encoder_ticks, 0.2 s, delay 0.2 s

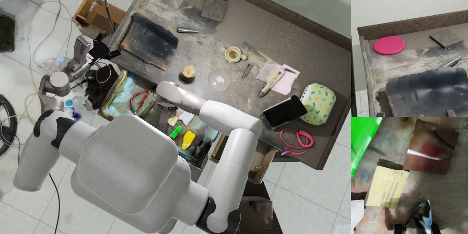R joints 62 0 -116 -72 -33 -20 59, 276 61 -79, 0 0 -100, -27 96 0, 32. L joints 44 14 -28 -123 -18 10 -31, 363 338 163, 92 -25 -29, -27 -96 -2, 70. Camera 67 -79 1259, 14 7 -99, 47 -88 0
2753,2048,733,1224,1673,1822,2720,32,2543,2210,1728,654,1838,2163,1698,70

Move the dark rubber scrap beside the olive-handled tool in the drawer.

2803,2081,764,1131,1714,1840,2776,0,2543,2210,1728,654,1838,2163,1698,70
